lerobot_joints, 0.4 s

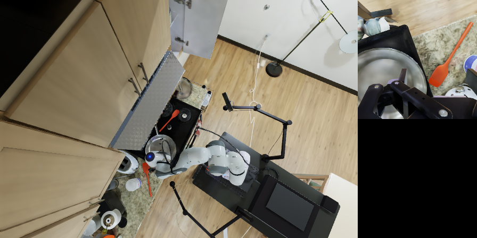R joints 11 29 21 -104 0 128 40, 529 349 351, -17 15 -97, 23 97 11, 89. Camera 377 250 1961, 14 -22 -97, -83 -55 0
{"j1.pos": 10.9, "j2.pos": 29.1, "j3.pos": 20.7, "j4.pos": -103.7, "j5.pos": 0.3, "j6.pos": 127.5, "j7.pos": 40.4, "grip.pos": 100}

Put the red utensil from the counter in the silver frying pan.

{"j1.pos": 16.6, "j2.pos": 59.3, "j3.pos": 20.2, "j4.pos": -77.9, "j5.pos": 0.7, "j6.pos": 136.4, "j7.pos": 52.2, "grip.pos": 100}
